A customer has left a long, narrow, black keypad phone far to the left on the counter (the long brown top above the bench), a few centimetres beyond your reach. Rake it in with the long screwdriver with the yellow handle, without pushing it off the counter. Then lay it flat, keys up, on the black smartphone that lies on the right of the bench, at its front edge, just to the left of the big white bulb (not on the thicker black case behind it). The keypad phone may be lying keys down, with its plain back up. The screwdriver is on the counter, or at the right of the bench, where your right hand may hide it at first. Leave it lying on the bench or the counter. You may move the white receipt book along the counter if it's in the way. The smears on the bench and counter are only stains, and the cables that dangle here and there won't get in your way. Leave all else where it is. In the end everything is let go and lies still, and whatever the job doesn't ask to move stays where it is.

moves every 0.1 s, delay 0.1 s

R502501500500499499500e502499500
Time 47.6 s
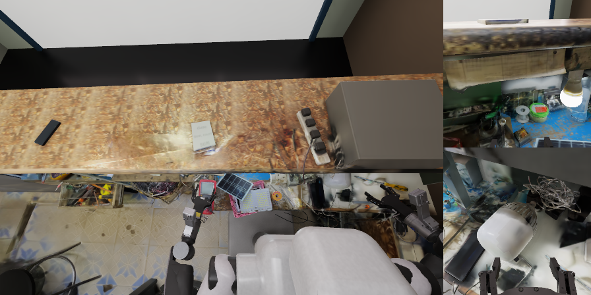C569 R656725281469558575592499539070e626700170 L473724286526527593596499473071e464665156

R509504501501497495500e508498501
R518508503501494489500e516495502
R526512503501492485500e523492504
R530512504501489483500e527490505
R532513504501487481500e530488507
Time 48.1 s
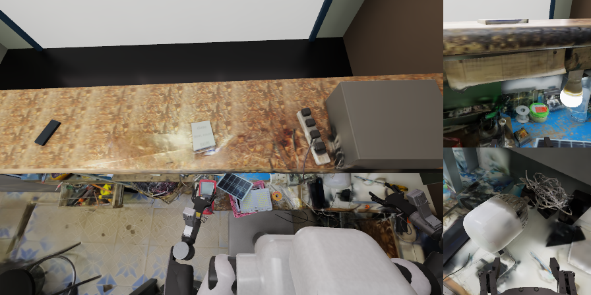C569 R664728282472561574586482548070e633697171 L473724286526527593596499473071e464665156

R532512504501485480500e531487508
R530511503500485482500e530486509
R528509503500486484500e527486509
R523507501500487486500e522487508
R517506500500490489500e516490506
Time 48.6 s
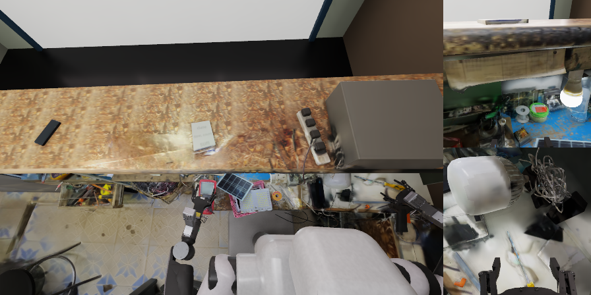C569 R679733284474568569560455566070e647691175 L473724286526527593596499473071e464665156

R510504500500494494500e510493504
R504502500499498498500e505497502
hold
hold
hold
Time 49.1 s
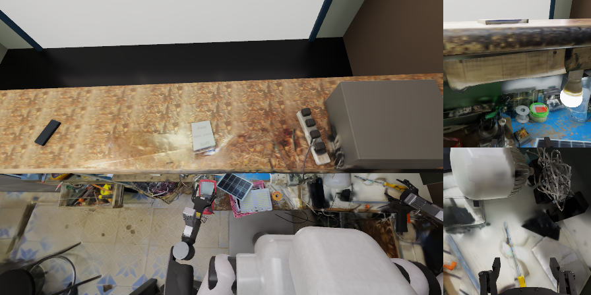C569 R683734284475570567551451571070e652689177 L473724286526527593596499473071e464665156

hold
R501505501499499500500e503500503
R506515506496497498500e510499512
R514526512493495496500e520498524
R522531515490493494500e526494534
R531532513488493492500e529490538
R539527508487494490500e528485539
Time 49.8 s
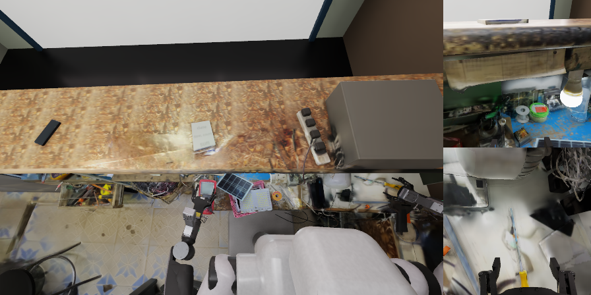C569 R690746288475580555542457580070e659687186 L473724286526527593596499473071e464665156

R543519503487495489500e524483534
R540509500490497490500e518484527
R527502499494499493500e511489516
R511500500498500497500e504495507
R503500500
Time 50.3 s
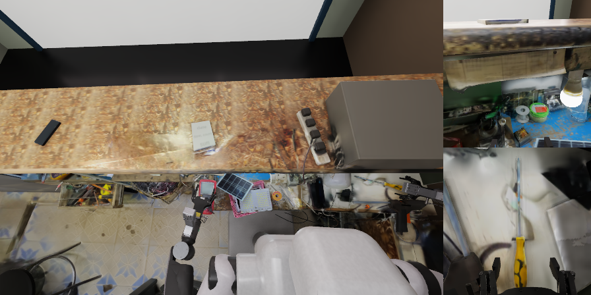C569 R706753288486591539530467589070e669680200 L473724286526527593596499473071e464665156

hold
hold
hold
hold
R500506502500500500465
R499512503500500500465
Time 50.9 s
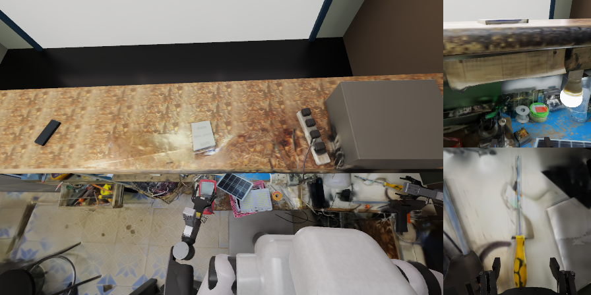C569 R707754288486591539530467589064e669680200 L473724286526527593596499473071e464665156

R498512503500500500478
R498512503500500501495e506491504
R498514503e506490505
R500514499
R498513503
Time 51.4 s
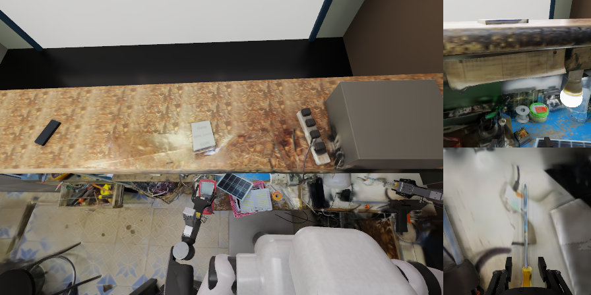C569 R706760290486591539531467589037e670678203 L473724286526527593596499473071e464665156

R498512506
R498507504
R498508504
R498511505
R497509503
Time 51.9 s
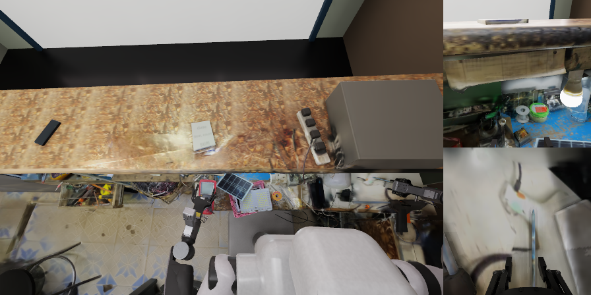C569 R706765292486591538530467589037e670680205 L473724286526527593596499473071e464665156

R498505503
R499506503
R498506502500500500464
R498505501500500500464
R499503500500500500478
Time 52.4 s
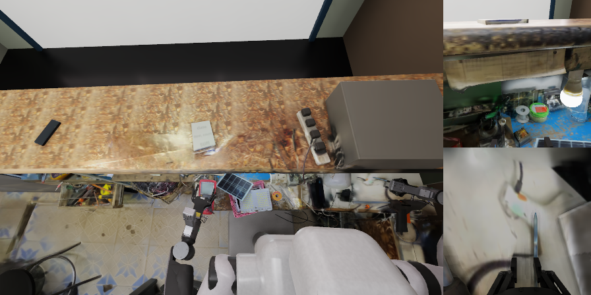C569 R705768293486591538530467589013e669682207 L473724286526527593596499473071e464665156

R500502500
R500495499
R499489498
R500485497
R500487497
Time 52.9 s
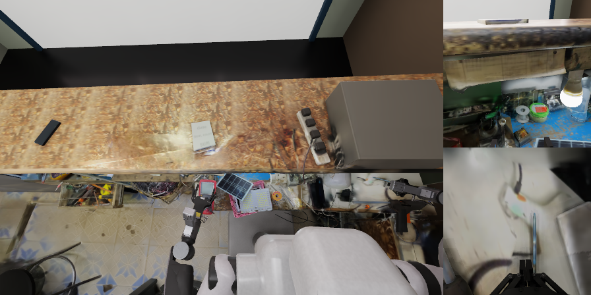C569 R705766292486591539530467589000e670681206 L473724286526527593596499473071e464665156

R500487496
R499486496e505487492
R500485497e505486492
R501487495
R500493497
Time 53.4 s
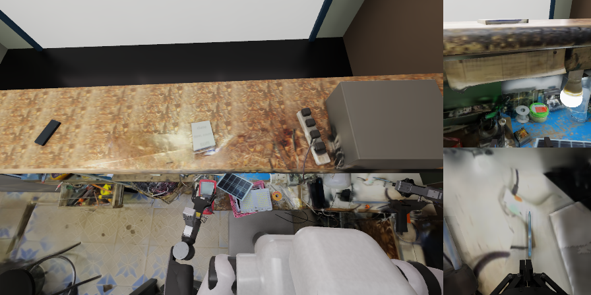C569 R705759291486591539531467589000e671676202 L473724286526527593596499473071e464665156

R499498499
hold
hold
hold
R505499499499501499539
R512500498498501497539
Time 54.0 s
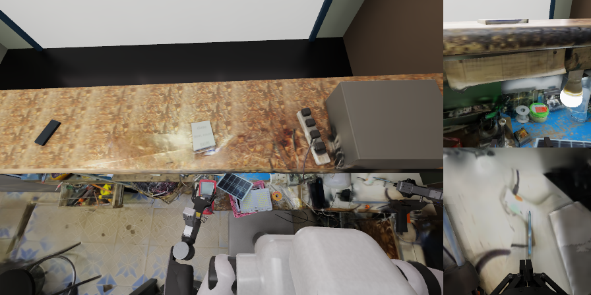C569 R705758290486591538530467589000e671675201 L473724286526527593596499473071e464665156

R516500498498501496529
R515500498498501496510
R515500498498501496500
R511500499
R511500498498501498500e504492505
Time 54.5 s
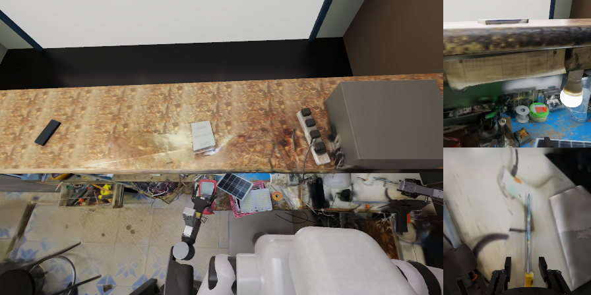C569 R712758289492593535530468590039e673673204 L473724286526527593596499473071e464665156

R513501498498501497500e504491506
R515500497498501496500
R514501497498501497500
R512500498498501497500
R511499499498501497500
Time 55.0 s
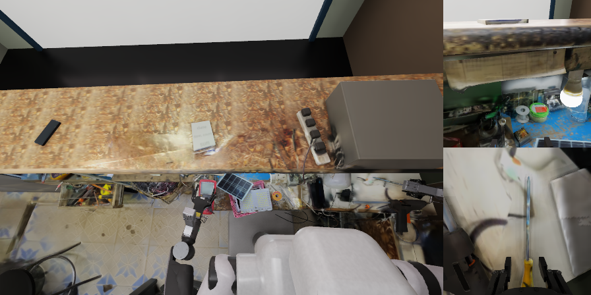C569 R718758288497595532530470591039e674671206 L473724286526527593596499473071e464665156

R509500500
R508500499499500498500
R508500499
R507500499499501498500
R507500499
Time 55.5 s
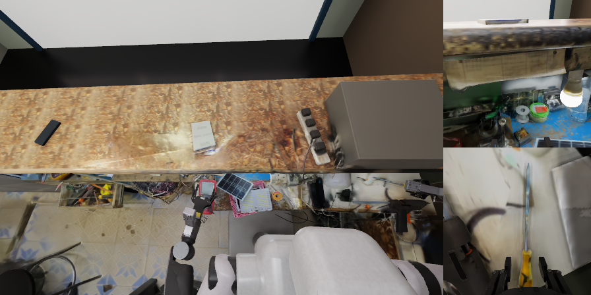C569 R722758287501595530529471591039e675670208 L473724286526527593596499473071e464665156

R506500500
R506500500499500498500
R505500500
R504499500
R505500499500500499500
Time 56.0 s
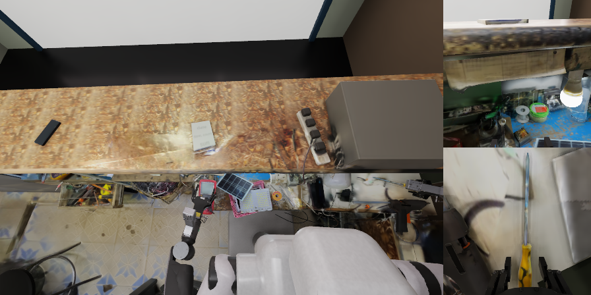C569 R725758287503596529529472591039e675670209 L473724286526527593596499473071e464665156

R506500499
R505500499499501499500
R505500500
R505500499499500498500
R505500499
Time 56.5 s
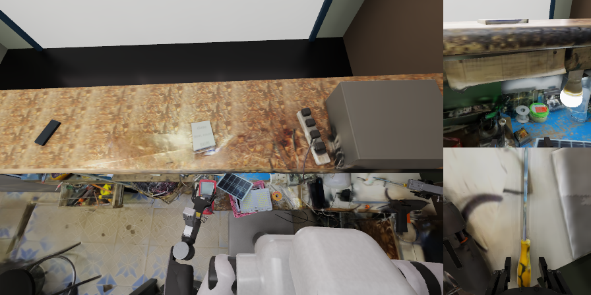C569 R727758287505596528530472591039e675670210 L473724286526527593596499473071e464665156

R504500499
R504500499499501499500
R503500500
hold
hold
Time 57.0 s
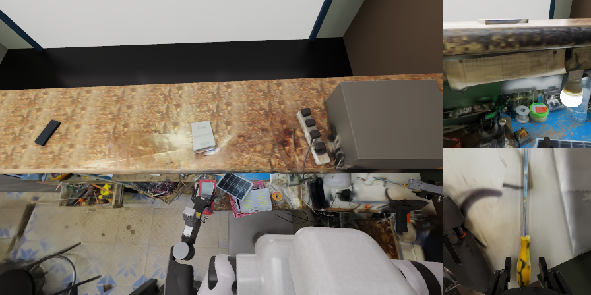C569 R729758287507596527530472591039e675670211 L473724286526527593596499473071e464665156

hold
R501501498
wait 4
R500504501500499500494
R500508503500499500494
R499509505
R499508506
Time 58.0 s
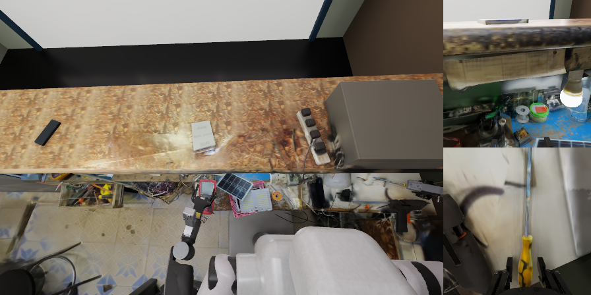C569 R729760286507596526529473592034e675671212 L473724286526527593596499473071e464665156

R499504504
R499503504
R499505504
R498506504
R498506504
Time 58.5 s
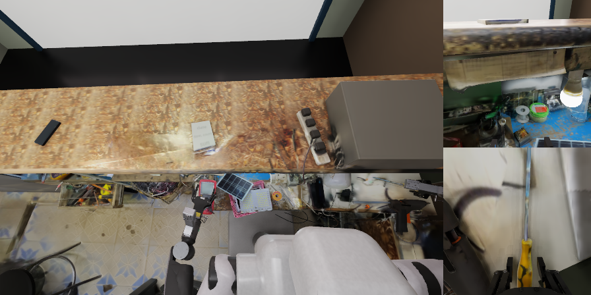C569 R729762287507596526529473592034e674673214 L473724286526527593596499473071e464665156

R499505503
R499504503
R499504503
R499504503
R499504503
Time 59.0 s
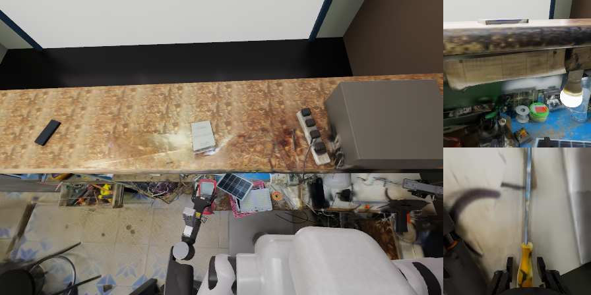C569 R729765288507596526529473592034e673675216 L473724286526527593596499473071e464665156

R499504503
R499504504
R499504503
R498504503
R499504503501500500494
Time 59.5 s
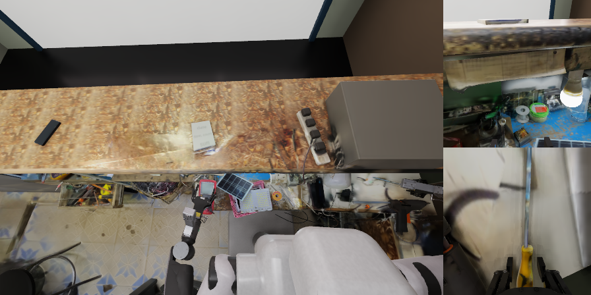C569 R730767289507596526529473592034e672676218 L473724286526527593596499473071e464665156

R499505503501500500494
R498503502
R498501502500500501472
R499500502500500501472
R499501502501500500482
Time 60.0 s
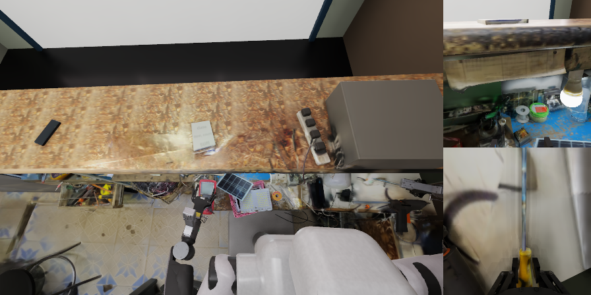C569 R730768289507596527529473592019e672677219 L473724286526527593596499473071e464665156

R498501501501500500482
R498500500500499500482
R499500501
hold
hold
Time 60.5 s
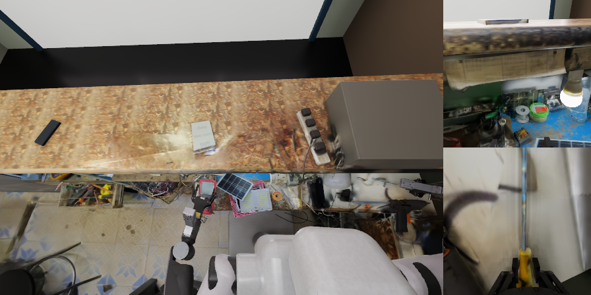C569 R729768290507596527529472592019e672677219 L473724286526527593596499473071e464665156

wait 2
R499495499
R499489497
R501484496
R502484496
R501484496
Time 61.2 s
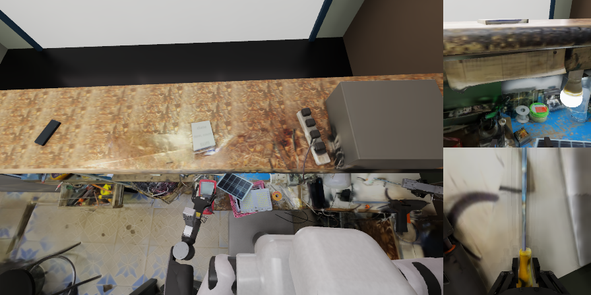C569 R729765289507596527529472592019e673675216 L473724286526527593596499473071e464665156

R500484496
R501489497
R501496498
hold
R500498502
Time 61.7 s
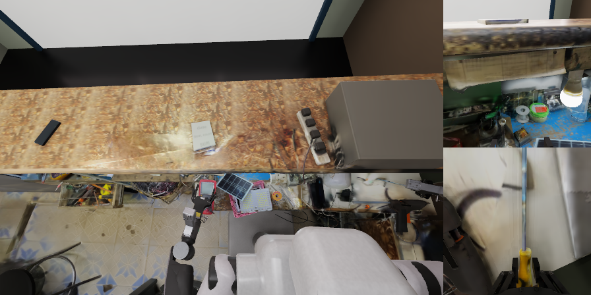C569 R729760287507596527529472592019e674671213 L473724286526527593596499473071e464665156

R500498502
R500498502
R501498501
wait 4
R498500501e500500499
R491500502501496501490e500501496
R482499504503490502490e499501491
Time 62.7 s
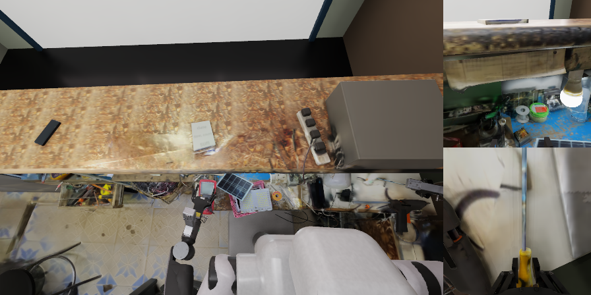C569 R729759288507596527529472592019e675671213 L473724286526527593596499473071e464665156

R474499504504486502490e499501486
R467497502504483501490e499499482
R461494499504481501490e498497478
R458491496504479502490e498495477
R457487492504478502490e498492476
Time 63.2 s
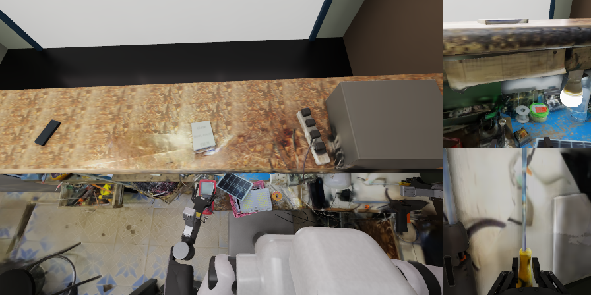C569 R712755291494593536501464593019e674670204 L473724286526527593596499473071e464665156

R457483489504477501490e498489475
R456481485504477500490e498487475
R458481482502478500490e498485477
R461481480501479500490e498484481
R466482482501481500490e498484484
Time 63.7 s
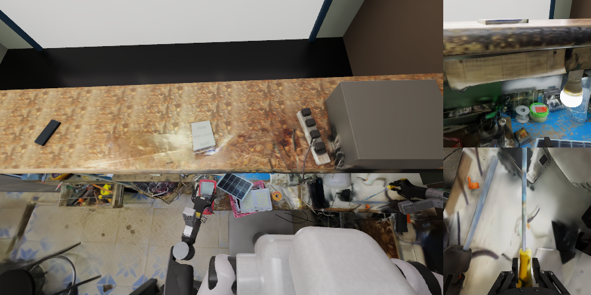C569 R690745286478590537464457583019e673664193 L473724286526527593596499473071e464665156

R471486482500484500490e499485487
R479490485499488499490e499488491
R487495490499493499490e499492494
R495499495e500497497
R498501497
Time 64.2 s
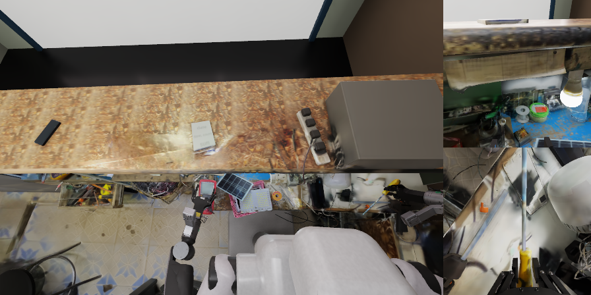C569 R679738281471590532447457573019e673658188 L473724286526527593596499473071e464665156

R499501498
hold
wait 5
R497501499500501502490e500500499
R487504494499502505490e497503495
R474507487498504510490e494506489
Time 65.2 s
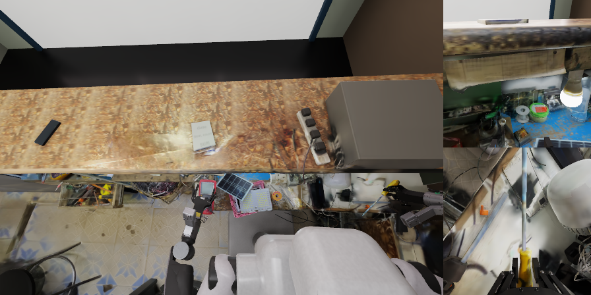C569 R677739280469590532448456573019e672659187 L473724286526527593596499473071e464665156

R459509483498506515490e490509483
R447509480498508520490e486512478
R436505478498509524490e482515475
R427499479497510527490e479517473
R420490482497510531490e475519473
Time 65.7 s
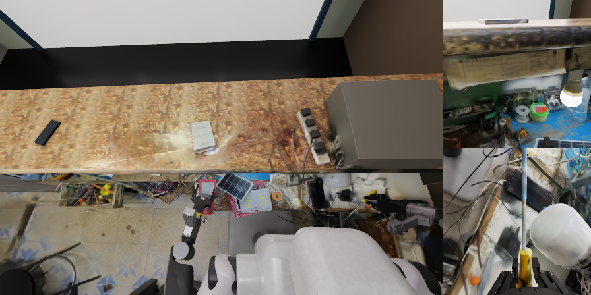C569 R651741271445576535476445580019e665664177 L473724286526527593596499473071e464665156

R416480485498509534490e472520474
R417470489498508535490e470520475
R421460493499507535490e468520477
R428450496500506535490e467519480
R438444498500505534490e468517483
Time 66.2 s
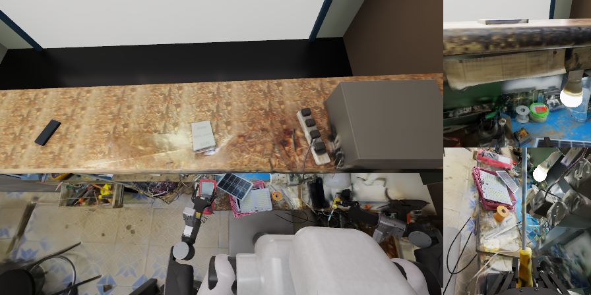C569 R610726265416532544524449583019e651674165 L473724286526527593596499473071e464665156

R449443499501504532490e470515486
R461446500503502528490e473514490
R472453499503501523490e477512493
R482464500502501517490e483508495
R489479500501500510490e490505497
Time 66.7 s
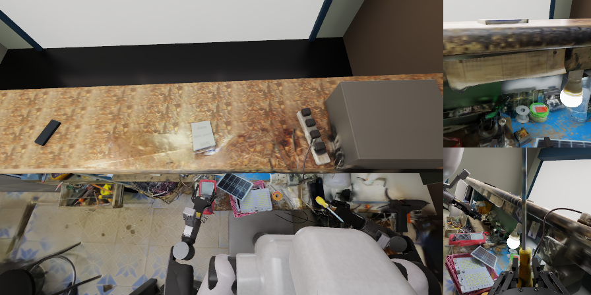C569 R589699265414487549550466580019e638680159 L473724286526527593596499473071e464665156

R495492499501500504490e496503499
R498497499
hold
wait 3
R497498502499499503490e501503502
R491495506498498508490e501510507
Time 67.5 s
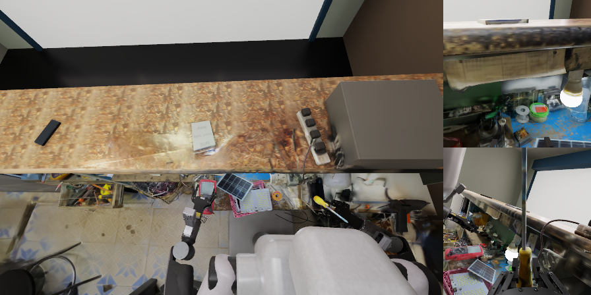C569 R587695265415481549552469579019e636682159 L473724286526527593596499473071e464665156

R483491511496496514490e501519513
R475487514494493520490e501526520
R468483514493489523490e502531526
R463481513492486524490e502532531
R459480510492483523490e502532534
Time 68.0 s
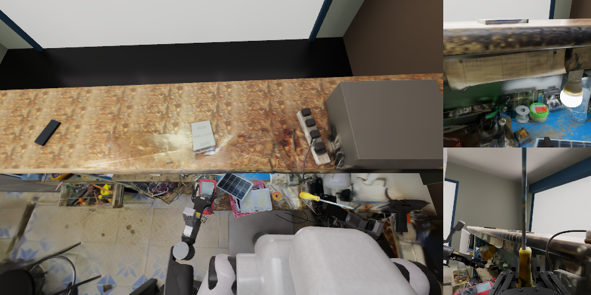C569 R575688270419459542548495588019e636692167 L473724286526527593596499473071e464665156

R458480505492480520490e502529536
R460482501492480517490e502524535
R464486498493482513490e502519531
R472490496495485508490e501514525
R483494497497490504490e501508516
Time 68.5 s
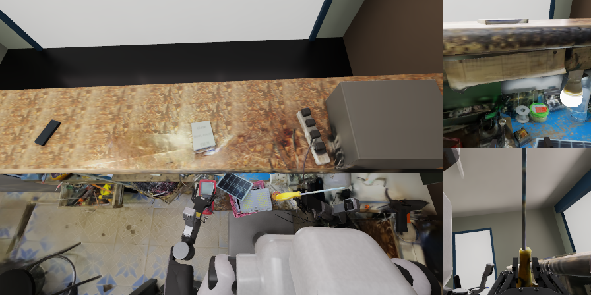C569 R556679271425439525516520597019e636704182 L473724286526527593596499473071e464665156

R493498499499496502490e501503507
R498501500
hold
hold
hold
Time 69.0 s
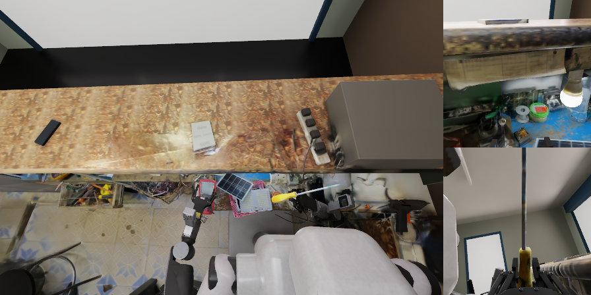C569 R553678271425437521509522597019e637706186 L473724286526527593596499473071e464666156

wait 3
L509499500502502497500e500504501
L532496500507509490500e500514505
L557492498512516483500e499525510
L570487493516520480500e499532514
L571483487518522481500e500533516
L558484485516518485500e500529516
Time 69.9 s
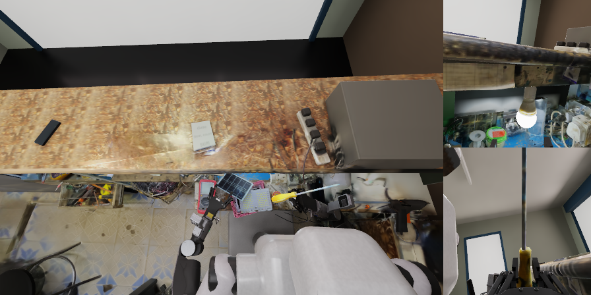C569 R553678271425437521509522597019e637706186 L497718284552499585584485448071e464674159

L535490489511511491500e500518511
L514497495504505497500e500508505
L503500500
hold
hold
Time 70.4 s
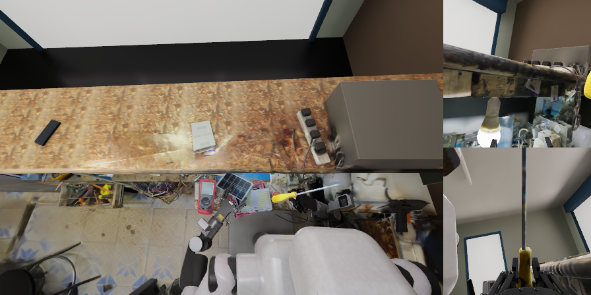C569 R553678271425437521509522597019e637706186 L510715280562483576574484435071e464682164

hold
L508495500504503498500e500506504
L527483497512510495500e498519514
L546473491521517492500e496532528
L555469483527522492500e495539539
L553474478528523494500e495537544
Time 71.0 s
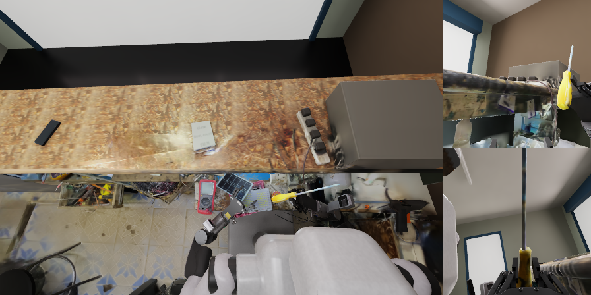C569 R553678271425437521509522597019e637706186 L524706276573462557560495420071e463689171

L542482478525519497500e495530542
L526492485517512499500e497518529
L510498494506505500500e499508513
hold
hold
